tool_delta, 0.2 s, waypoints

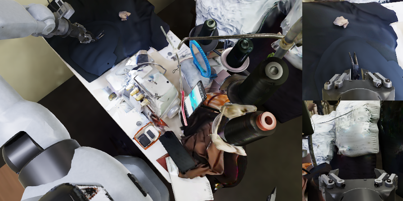R 407 733 -43, 49 29 82, 86 3 -52, 90. L -257 903 619, 44 84 31, 57 0 -82, 26. Camera 973, 0 94 33, 100 0 0

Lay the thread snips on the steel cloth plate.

L507502490499500500474
